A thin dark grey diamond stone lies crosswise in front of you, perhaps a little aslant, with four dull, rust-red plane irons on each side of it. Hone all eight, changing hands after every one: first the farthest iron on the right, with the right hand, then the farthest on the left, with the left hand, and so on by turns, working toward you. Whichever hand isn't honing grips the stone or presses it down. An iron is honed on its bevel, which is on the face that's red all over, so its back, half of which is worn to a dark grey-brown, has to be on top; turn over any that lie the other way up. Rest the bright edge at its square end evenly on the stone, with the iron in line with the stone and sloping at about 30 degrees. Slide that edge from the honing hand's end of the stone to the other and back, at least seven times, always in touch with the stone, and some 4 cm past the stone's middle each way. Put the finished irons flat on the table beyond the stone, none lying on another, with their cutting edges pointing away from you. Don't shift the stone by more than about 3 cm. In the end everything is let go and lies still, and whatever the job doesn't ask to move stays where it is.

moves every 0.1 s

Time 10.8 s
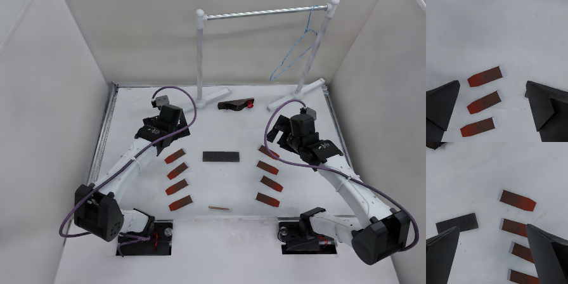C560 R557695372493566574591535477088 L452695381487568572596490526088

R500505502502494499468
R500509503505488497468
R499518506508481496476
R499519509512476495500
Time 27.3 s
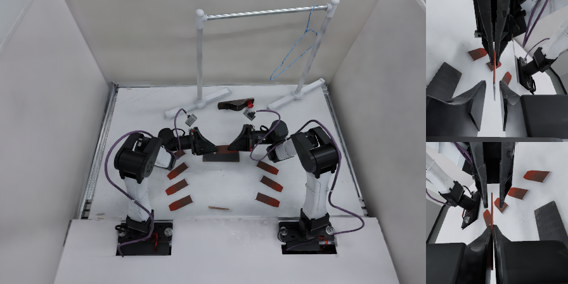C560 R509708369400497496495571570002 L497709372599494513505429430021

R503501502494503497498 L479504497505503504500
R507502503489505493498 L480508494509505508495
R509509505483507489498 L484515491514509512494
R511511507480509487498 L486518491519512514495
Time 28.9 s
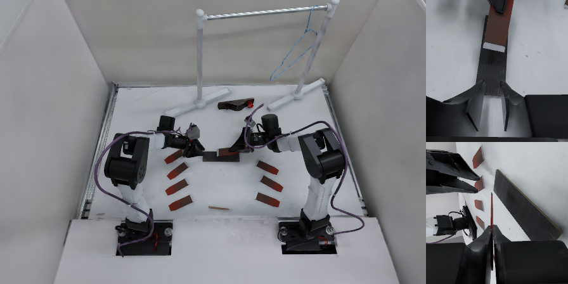C560 R511726376409540513541590514002 L486727377594534500504490401020

R496506495487502495498 L503512494505507505500
R496506496486502494498 L504512493506507505500
R495506496486503494498 L504511494507507505500
R496504495489502496498 L505508493504506504500
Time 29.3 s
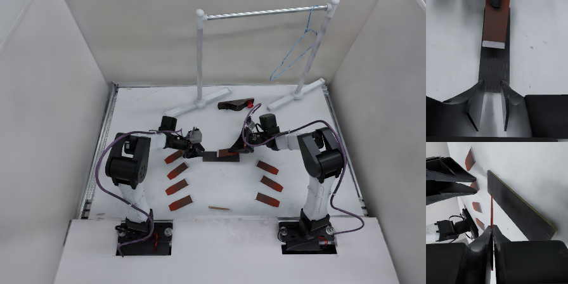C560 R511728376412546513546588504002 L486730377592540500500499400020

R496502493491501498498 L504506493501504502500
R496499494494500499498 L504504492498503500500
R496498495495499500498 L504502492497503499500
R495497495496499500498 L505502492496503499500
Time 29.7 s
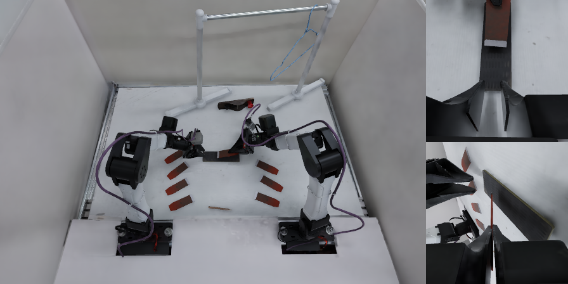C560 R511729376413548512548588500002 L485731377591542500499502400020

R495496495496498501498 L505502492496503499500
R495496496497498501498 L504501492496503499500
R497497497 L504500494497502499500
R499498498 L502498497
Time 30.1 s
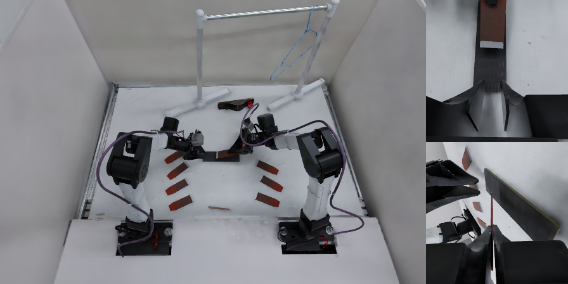C560 R510729376413548511548588499002 L486732376590543497498499400020

R500499497 L502497499
R500499498 L502497500
R499498499 L502497500
L502498499
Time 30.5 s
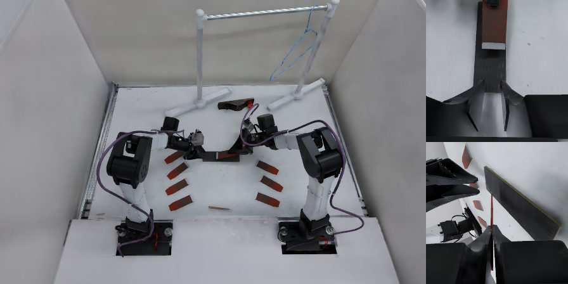C560 R510729375413548509548588498002 L486732376591542497497498400020

L501499499
hold
hold
hold
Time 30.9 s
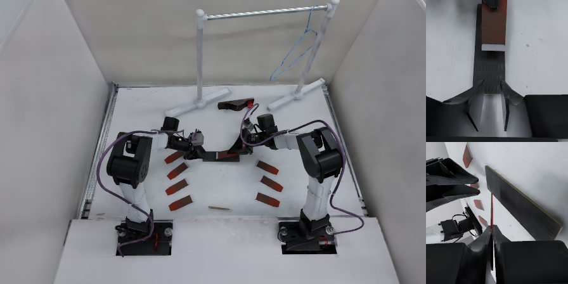C560 R510728375412547509547588498002 L487731375591541496497498400020

hold
R511501499501496502498 L500505504
R522502497501492504498 L500510507
R532505500500491505498 L500512507
R539508502500492504498 L500510507
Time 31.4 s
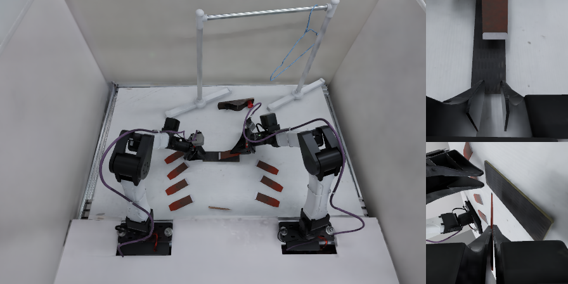C560 R513728375411545505545589500002 L487734375591542495497496400020

R538512495498494503498 L500506506
R533515485497495503498 L500504506503500499500
R525513481497496502498 L499504505
R520511484498497502498 L499506504
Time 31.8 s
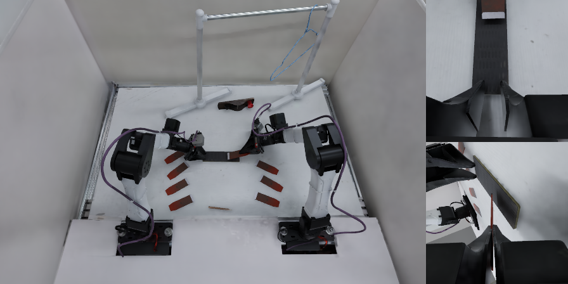C560 R524732376410543502543590500002 L487736376591540495496497400020

R518514487499498498498 L498507504
R518518491500500495498 L497508503
R507516498501502492498 L497510503
R496513506503504490498 L496511503
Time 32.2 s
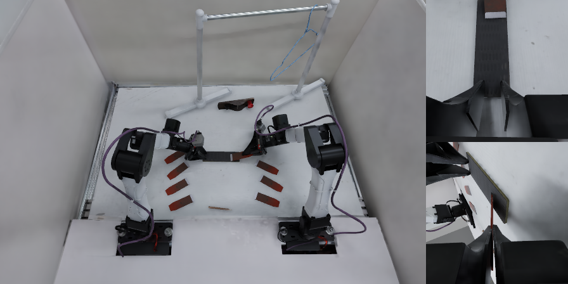C560 R526733375410544502544590501002 L488736376592539495495498400020

R487511506502504491498 L495511502501499503500
R481510506502504491498 L495512502500498503500
R478509505502504491498 L494512501500498504500
R477509504501505492498 L494512501500498504500
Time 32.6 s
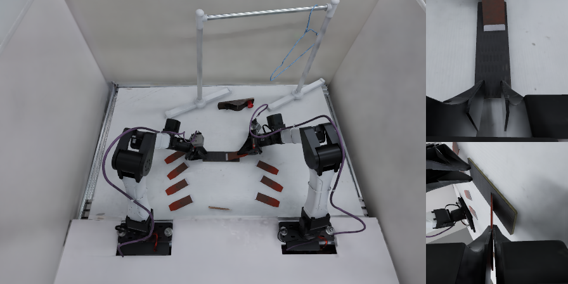C560 R520734376411546503546589502002 L488736377593537495495499400020

R478509504501506492498 L494511501499498505500
R478509504501507492498 L494510501499498505500
R479509504501507492498 L494509501499498505500
R479509503501508492498 L494509501499498505500
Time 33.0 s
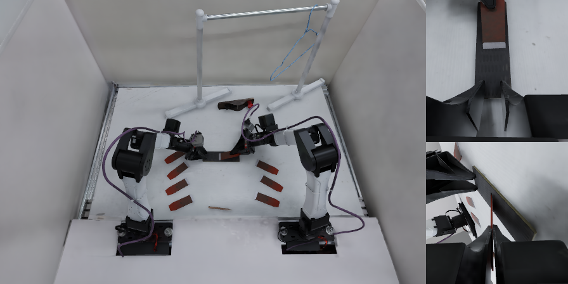C560 R512733376412548504548588501002 L488736377593537495494499400020

R479509502500508492498 L494509501499498505500
R479509501500509492498 L494509501499498505500
R480509501500509492498 L494509501499498505500
R481509501500510492498 L495509500499498504500
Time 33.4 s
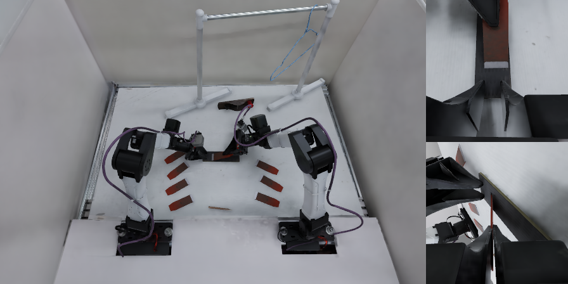C560 R504733375413550506550587499002 L488736377593537494494499400020

R503511499499505493498 L495509500499498504500
R525513498499501494498 L496508500499498504500
R537514497499499495498 L496508499499498504500
R548515496499498496498 L496508499499498504500
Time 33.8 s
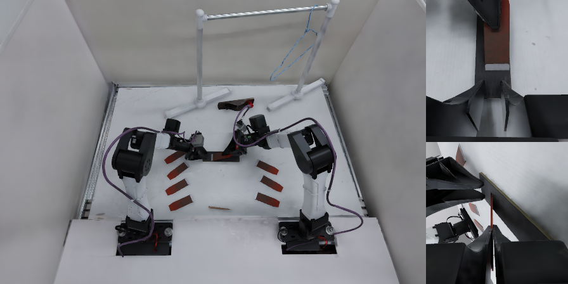C560 R504733375413550506550587499002 L488736377593537494494499400020

R555514497500497497498 L496508499499498504500
R555513495501497497498 L496508499499498504500
R556513492501497497498 L496508499499498504500
R555512490501497498498 L496508499499498504500
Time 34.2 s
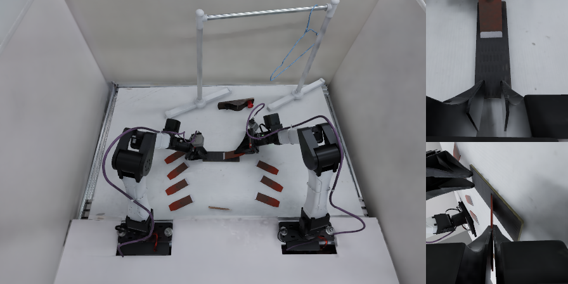C560 R520734377412546504547588501002 L488736377593537494494499400020

R544512489501498497498 L496508500499498504500
R522511493501500495498 L496508500499498504500
R499510498502501494498 L496508499499498504500
R486510499502501493498 L496508500499498504500
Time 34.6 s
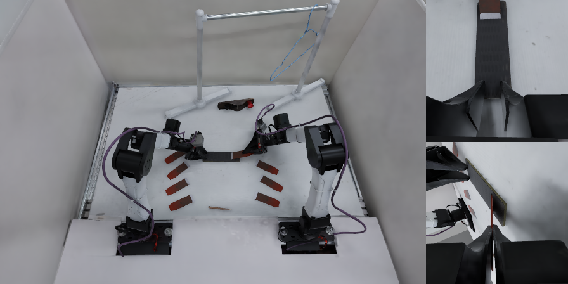C560 R526734377411545505545589501002 L488736377593537494494499400020

R479510499501502492498 L496508499499498504500
R476510499501502492498 L496508500499498504500
R477509501501504492498 L496508499499498504500
R478509501501505492498 L496508500499498504500
